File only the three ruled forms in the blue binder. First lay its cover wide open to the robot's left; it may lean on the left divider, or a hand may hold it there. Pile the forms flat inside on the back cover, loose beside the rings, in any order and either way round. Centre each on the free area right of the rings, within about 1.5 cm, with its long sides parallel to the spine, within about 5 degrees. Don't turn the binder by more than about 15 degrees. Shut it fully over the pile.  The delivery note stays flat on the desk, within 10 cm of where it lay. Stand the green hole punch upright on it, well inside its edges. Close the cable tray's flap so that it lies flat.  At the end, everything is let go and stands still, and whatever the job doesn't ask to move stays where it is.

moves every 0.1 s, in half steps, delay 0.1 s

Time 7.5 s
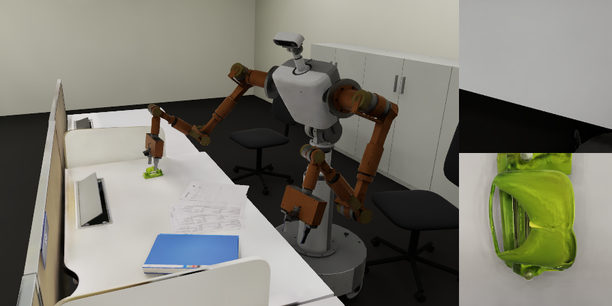C520 R402706748487599493452500588083e467681794 L559695561474595483444499583084e627691596 E500546

R500548500
R502548501
R502528501
R502508501
R502500501500500500467
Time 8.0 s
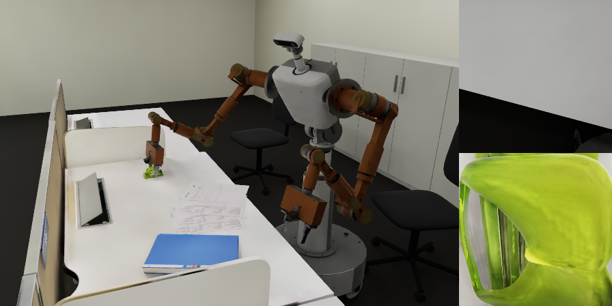C520 R402716748488599494452500588083e471684796 L559695561474595483444499583084e627691596 E500546

R500498500499500502467
R500500500500500500486
R500500500500500500493
R500500500500500500493
R500500500500500500493
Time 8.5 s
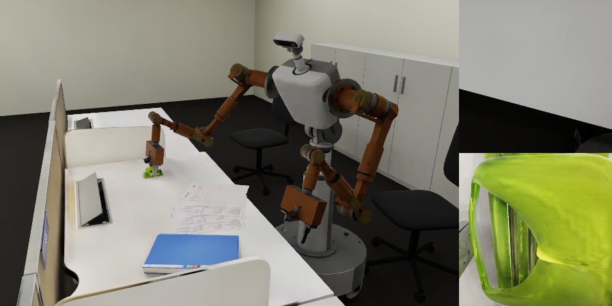C520 R402716748488599494452500588058e471684795 L559695561474595483444499583084e627691596 E500546

R500478500
R500456500
R533442481499516502490
R565438462499532502490
R582440452500536500490
R579438452500538500490e516500438
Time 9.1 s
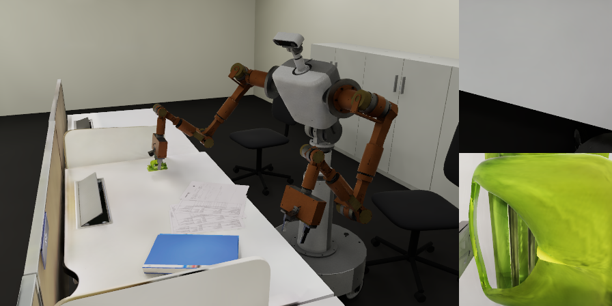C520 R411703744487599496466499594058e471683790 L559695561474595483444499583084e626691596 E500546

R545464470500520500490e506498467
R508490491
hold
hold
hold
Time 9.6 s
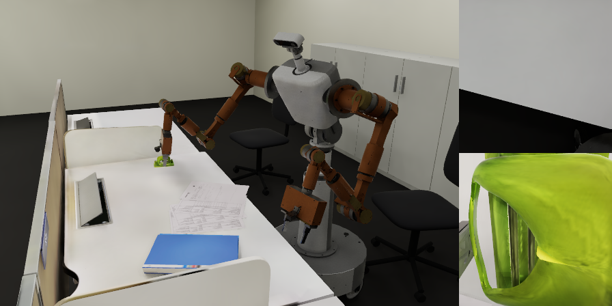C520 R419697738486599497478500598058e473683782 L559695561474595483444499583084e627691596 E500546

hold
R513508492500502500490e511506495
R546526469501510498490e538516480
R589546442504518498490e571526461
R628556421505520496490e601530448
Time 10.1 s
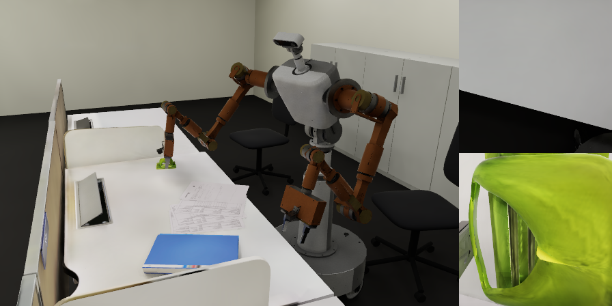C520 R428702733486599500486498599058e482686778 L559695561474595483444499583084e626691596 E500546

R656552408504522498490e623528441
R670540405500526500490e636522443
R669524413496524502490e636512450
R653508426496520502490e620502459
R622498443496516502490e595496468
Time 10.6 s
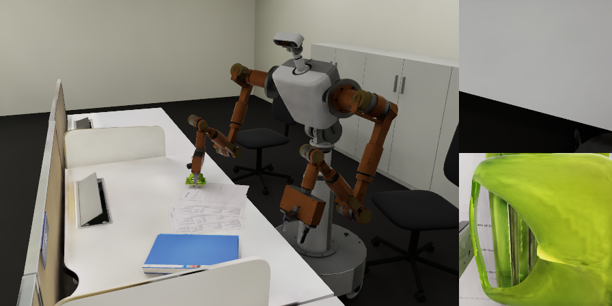C520 R470711711487599503509498600058e510691767 L559695561474595483444499583084e626691596 E500546

R574496466496510502490e560496480
R528498488e525498493
R504500498
hold
hold
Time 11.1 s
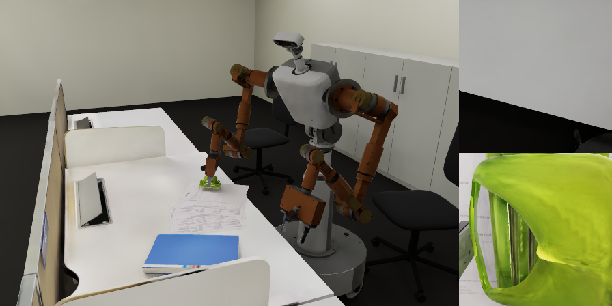C520 R479711706486599502513500599058e521690764 L559695561474595483444499583084e626691596 E500546

hold
R500504500
R500508500
R500508500
R501508498e476506513
R500510500e470506516
R498510503
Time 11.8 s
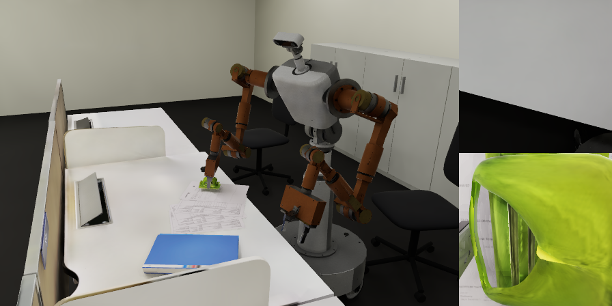C520 R479713706486599502513500599058e520691765 L559695561474595483444499583084e626691596 E500546

R500510500
R500510500499502497490
R500508500e483504510
R500510500e479504512
R499510502
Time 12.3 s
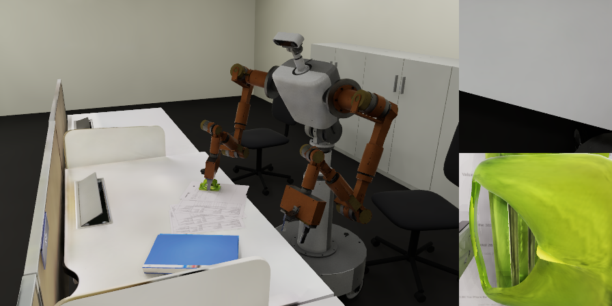C520 R479715706487599502514500599058e517692767 L559695561474595483444499583084e626691596 E500546

R502510501
R500500500
R500500500
hold
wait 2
R500500500500500500516
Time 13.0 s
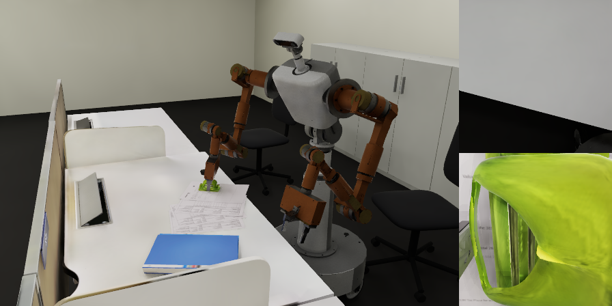C520 R479716706486599502514500599058e516692768 L559695561474595483444499583084e626691596 E500546

R500500500500500500516
R500500500500500500506
hold
hold
hold
